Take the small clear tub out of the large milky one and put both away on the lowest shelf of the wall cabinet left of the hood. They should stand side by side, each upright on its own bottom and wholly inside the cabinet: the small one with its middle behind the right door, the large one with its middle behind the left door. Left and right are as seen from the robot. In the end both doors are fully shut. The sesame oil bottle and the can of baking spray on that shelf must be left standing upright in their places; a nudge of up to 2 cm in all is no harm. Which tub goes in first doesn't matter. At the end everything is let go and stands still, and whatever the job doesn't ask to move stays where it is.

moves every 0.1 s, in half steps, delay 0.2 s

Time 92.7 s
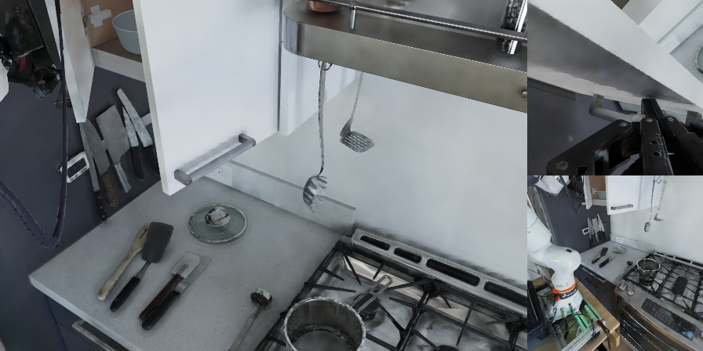C537 R395614493531555577538567437002e396590328

R592502529511510521498
R586504534511510521498
R585504546511510521498
R583504554511510521498
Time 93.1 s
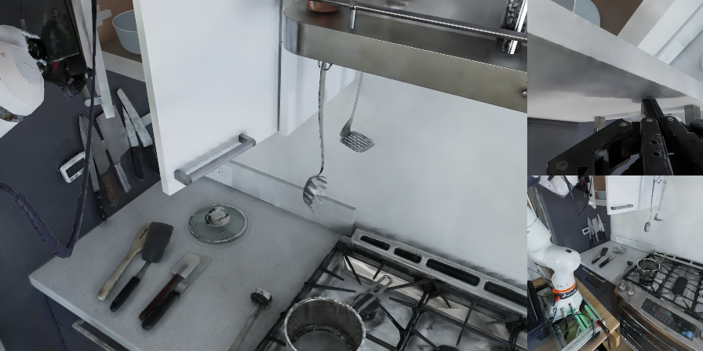C537 R409614495530553579528574439002e397590329

R579504558511510521498
R580500566509508522498
R574498572509508520498
R566494571509506516498
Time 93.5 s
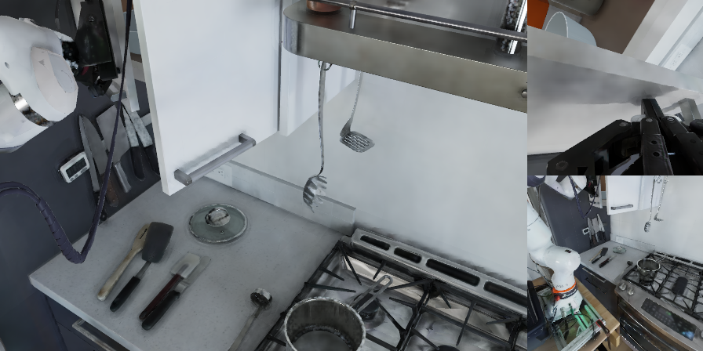C537 R420615500528551581518580443002e400589333

R547494558505504510498
R539494552502502506498
R533492548
R532490544
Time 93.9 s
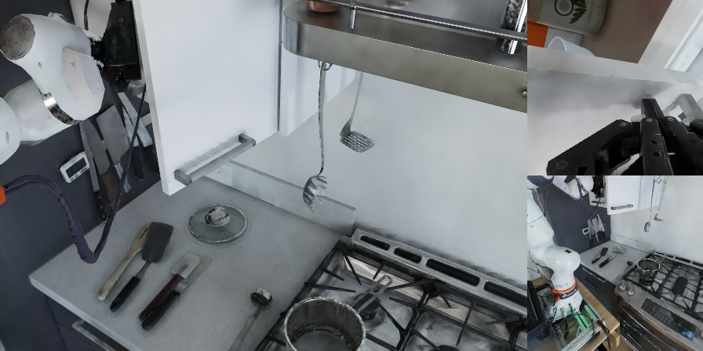C537 R429615507527551582511583445002e402589340

R526492539
R524492537
R522492535
R520492533
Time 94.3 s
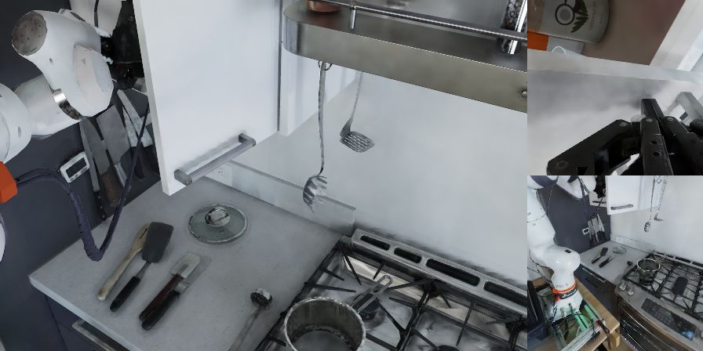C537 R432615510528551582508583446002e404589344

R518492533
R518494531
R516494531
R516494529
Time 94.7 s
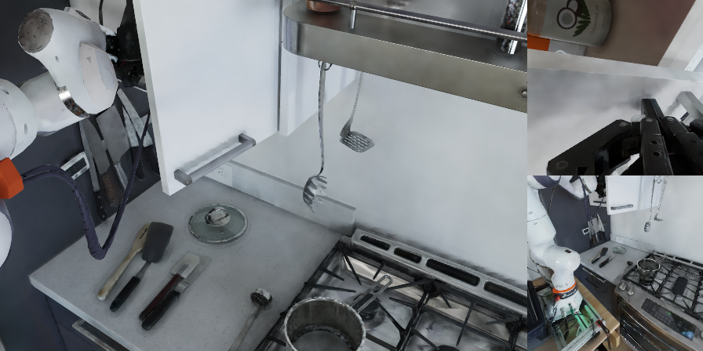C537 R434615512528551582508584446002e404589346

R515494527
R515494527
R513494523
R511494521
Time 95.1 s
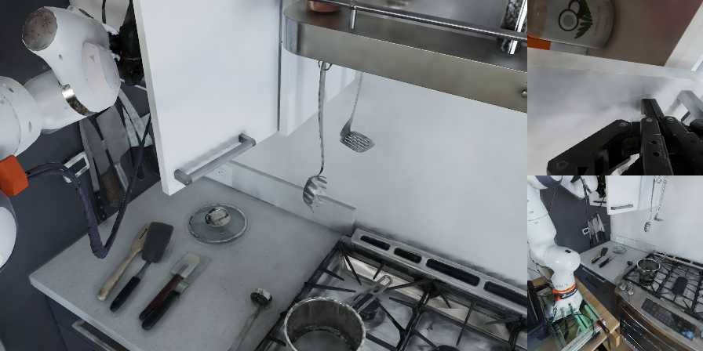C537 R435615514528551582508584446002e405589348

R509494520
R509494518
R509494518
R509496516
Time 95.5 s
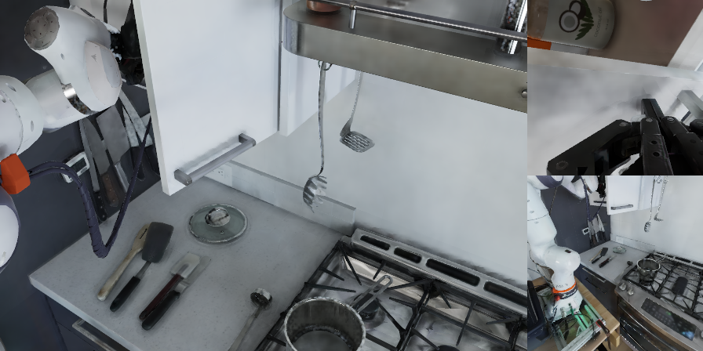C537 R435615515528551582508584446002e405589349

R507498512
R502500508
R502500506
R502500506
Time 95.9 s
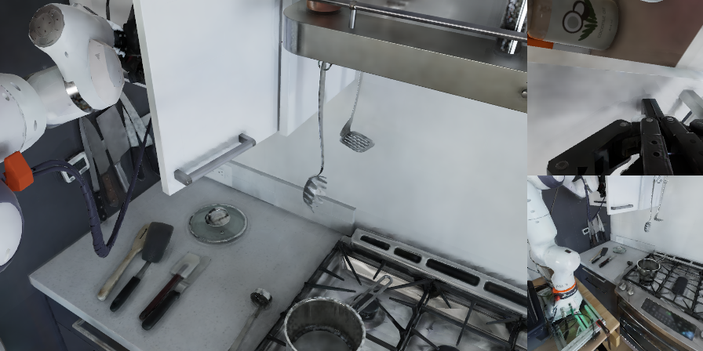C537 R436614516527551582509583446002e406590350

R502500506
R502500506
R502500506
R502500506
R502500506
R502500506
R502500506
R502500506
R491500478
R481500449
R472500421
R472502417
R473504397498504500498
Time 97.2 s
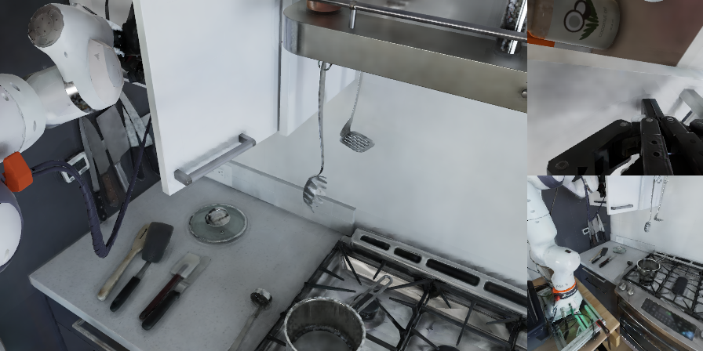C537 R435614515527550582510584446002e405589349

R474508385496504500498
R475512373494506500498
R480516389494506500498
R482516385492508500498
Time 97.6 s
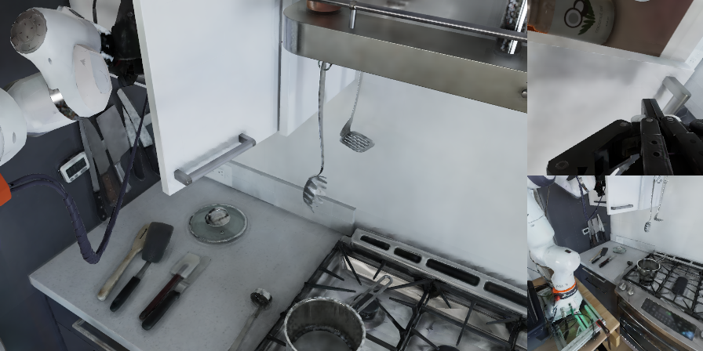C537 R432612506527549583511584446002e403589340

R484518381492508500498
R483518373492508500498
R484518391492508500498
R482520387492508500498
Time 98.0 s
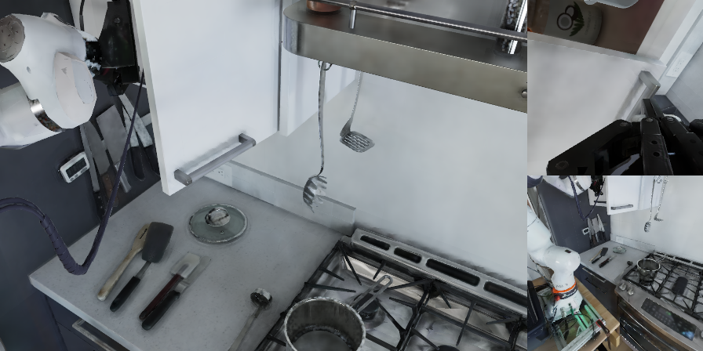C537 R431611494529550581511583445002e399590328

R482520385492508500498
R482520377492508500498
R482520395492506502498
R484520391494506502498
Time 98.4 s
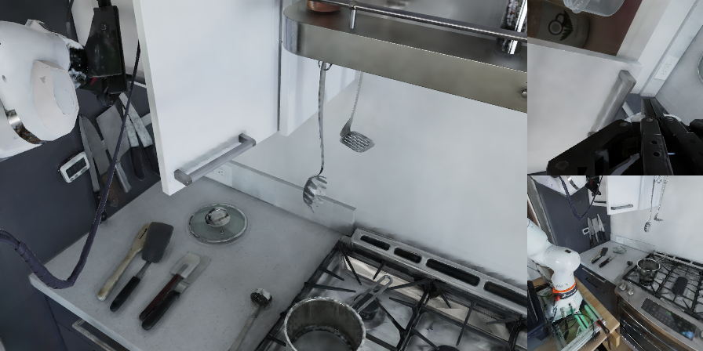C537 R430611481532552579511581443002e396593316

R486522387494506502498
R490522378494508502498
R492522394494506502498
R498520392496506504498
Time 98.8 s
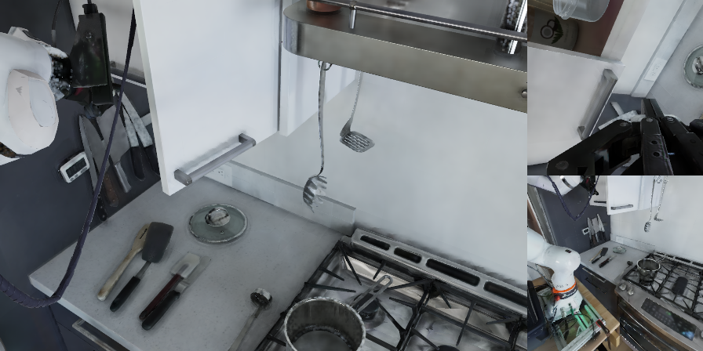C537 R428611469534553578510580441002e394597305

R504522388496508508498
R510524381499508510498
R509524399498506508498
R513526399501506510498
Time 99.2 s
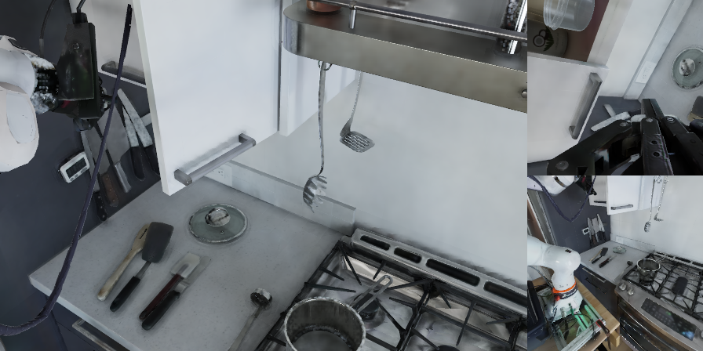C537 R428610457536554576506580440002e392604294

R519528397501508512498
R526528390503510516498
R519528409503508514498
R521528407503508516498
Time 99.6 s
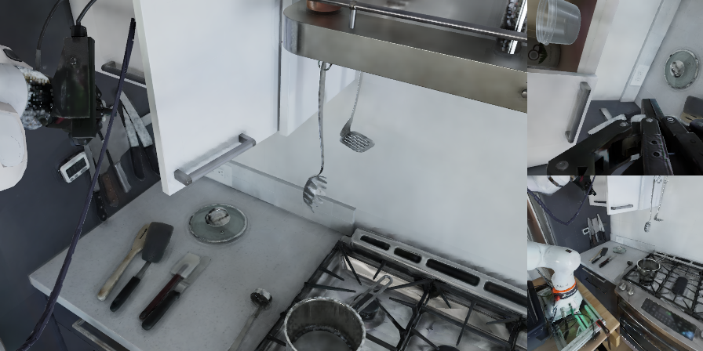C537 R431610445537554575500581441002e391611285

R525530405503508516498
R533530398505510520498
R526528415505508516498
R530528414505508516498
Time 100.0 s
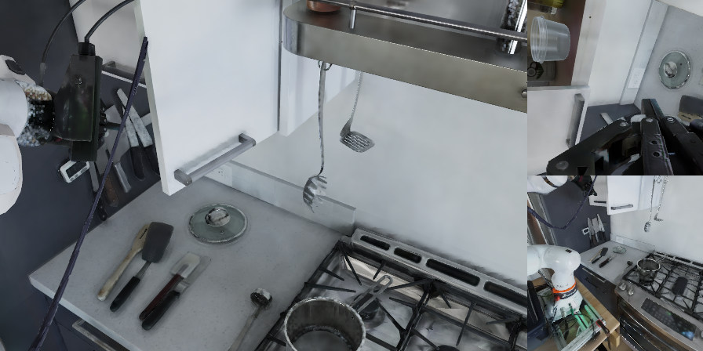C537 R436610433537555575492582444002e391620277

R536530414505510514498
R545530408505510516498
R538530422503508512498
R548530429501506510498
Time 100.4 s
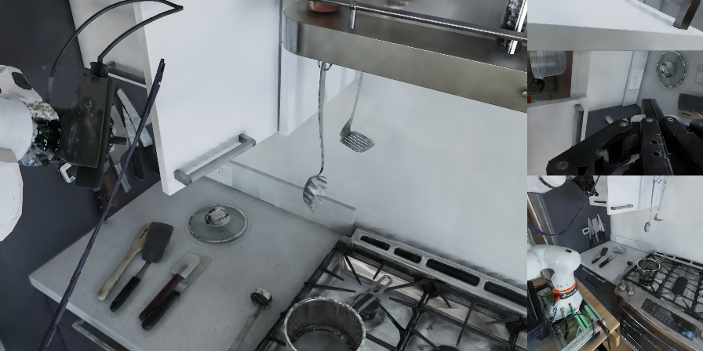C537 R441610422536555575484584447002e391629271

R559530435500506508498
R573530436498506506498
R561528449498504504498
R567528470
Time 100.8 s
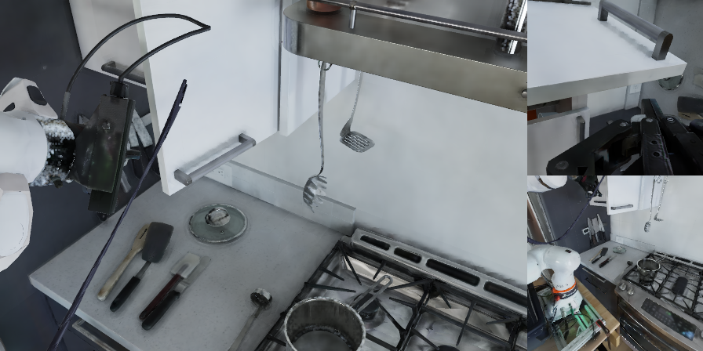C537 R449611413536554576478584450002e390635267

R576526490
R588522503
R582516536
R569514564
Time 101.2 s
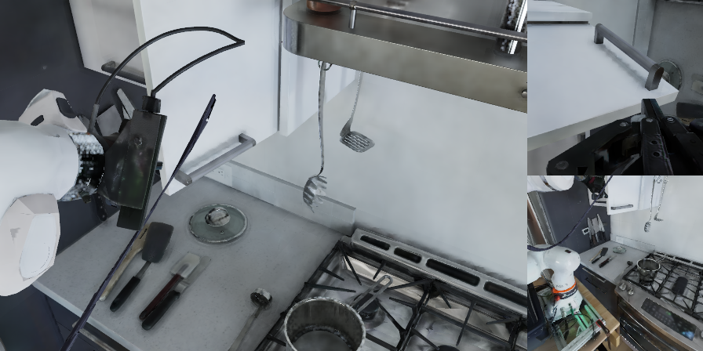C537 R459612409535554576477584451002e390636267

R557514585494502498498
R521514593494500498498
R489512595494500498498
R481510567
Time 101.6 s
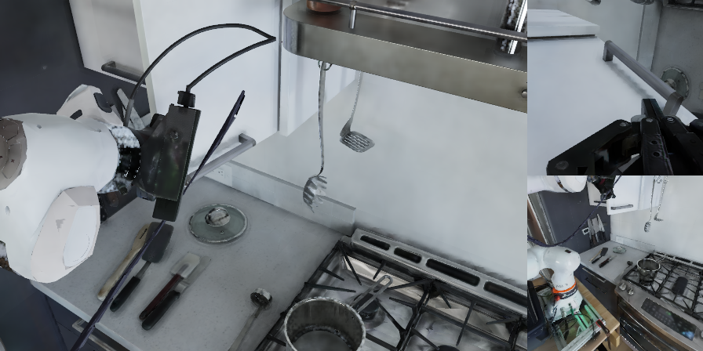C537 R467613416535554577477584451002e394628271

R463506560496500498498
R451504557498498496498
R443504557
R435506567500496496498
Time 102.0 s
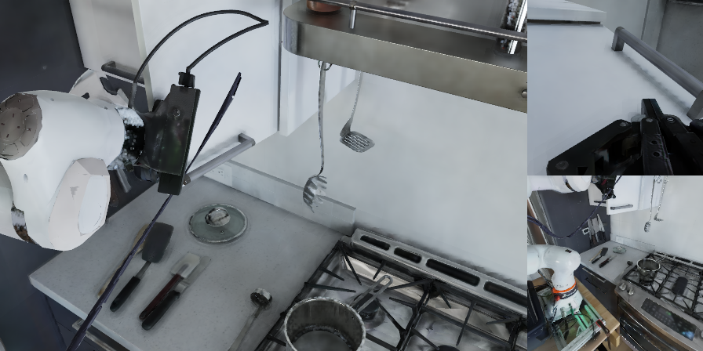C537 R465613427535555576480583449002e397619277

R434508576500494496498
R438510577500494496498
R442510583500494496498
R446510587500494496498
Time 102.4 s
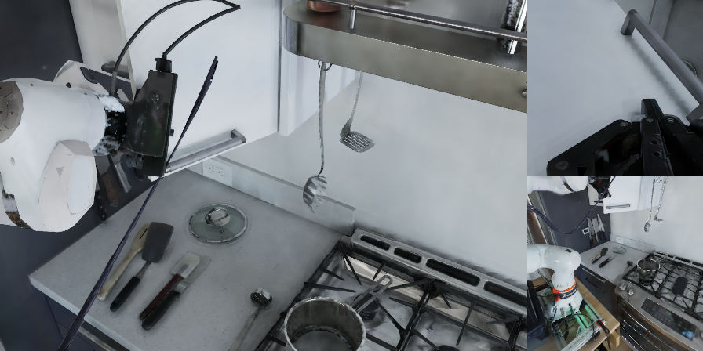C537 R457613436534554577486584448002e397614281

R452508585
R457508590498496496498
R461506596498496496498
R467506594498496496498
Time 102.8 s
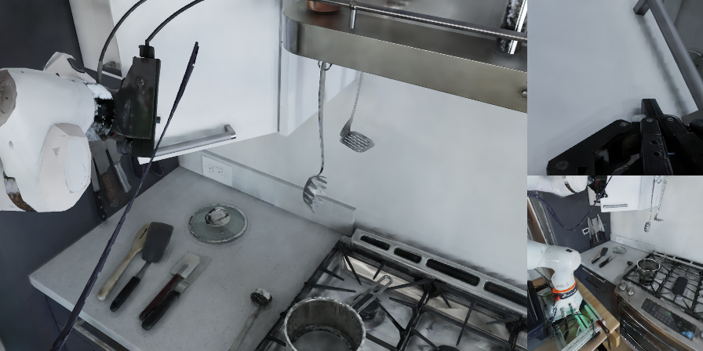C537 R449613447532553579491585447002e399608287

R471506598500494496498
R475506601500494496498
R479506597500494496498
R483506599498494496498
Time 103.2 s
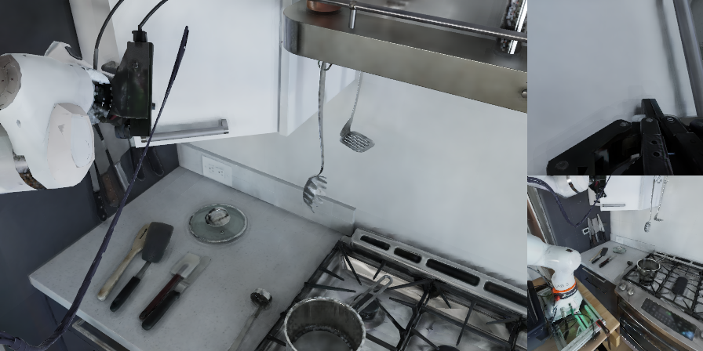C537 R445613460531552580496584447002e400601297

R487506603498494494498
R491504599500494494498
R497504602500494494498
R503504604500492492498
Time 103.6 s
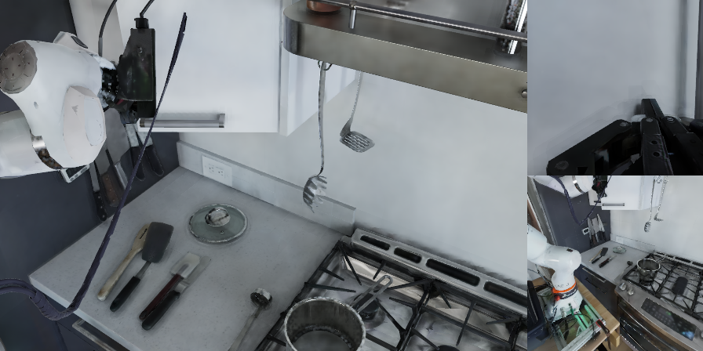C537 R444614473529551581501584446002e403595309

R507504598498492492498
R513504597498492492498
R517502591498494492498
R516500581500494494498
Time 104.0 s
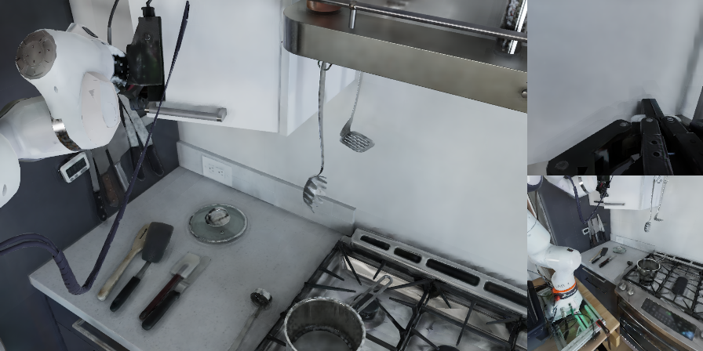C537 R444614487528551582505584446002e406591323

R514500569500496496498
R511500558
R508500546
R502500530
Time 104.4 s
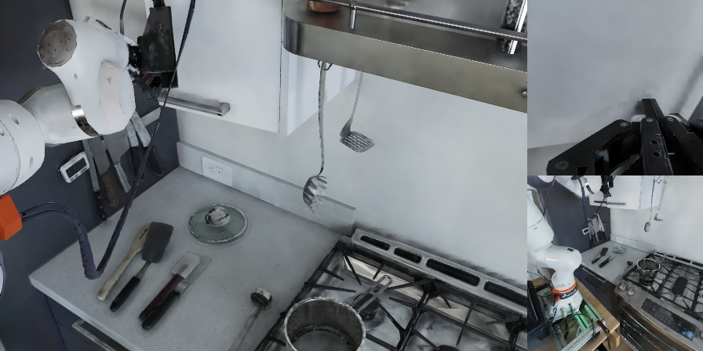C537 R448614498528550582509583446002e408589334

R501500524
R501500518
R501500514
R503500512
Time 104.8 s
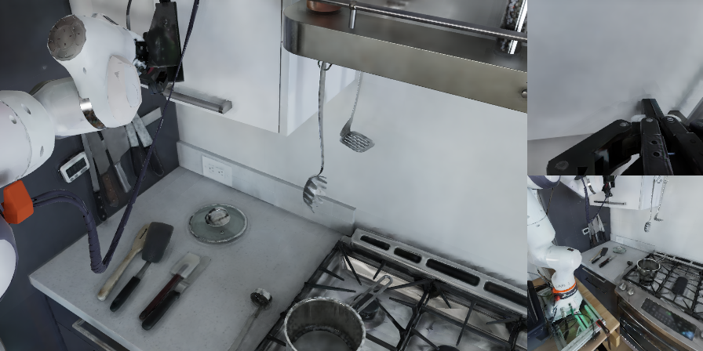C537 R449614503528550582509583446002e409589339

R503502512
R501502510
R501502510
R501502510
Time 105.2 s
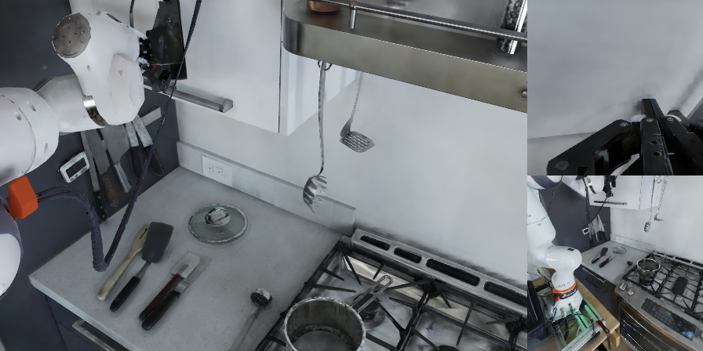C537 R450614505528550582509583446002e409589341

R500502508
R498502508
R498502508
R498502508
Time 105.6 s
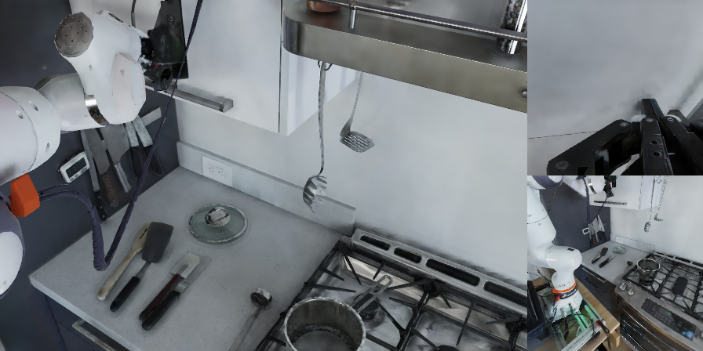C537 R451614506528550582509583446002e409589342

R498502508
R498502508
R498502508
R498502508
R498502508
R498502508
R500502508
R500502508
R498502508
R498502508
R483494485
R468486460
R459482448
R448480423498500502540
R447486407496502502540
R451492402496504502540
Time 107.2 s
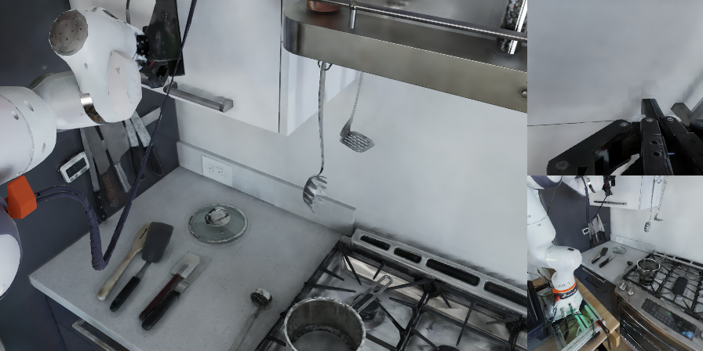C537 R448611505527549583511584447004e409589340

R464502418496504502530
R470508425496504502540
R476512433496506502540
R479514437496506502540
